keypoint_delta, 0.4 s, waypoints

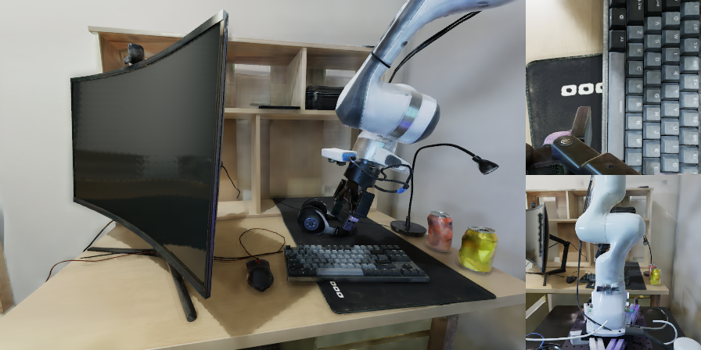R 201 217 517, -34 94 0, 1 0 100, 88. Camera 367, 0 18 98, 100 -1 0

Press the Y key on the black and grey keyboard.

R498502503502500500502499500
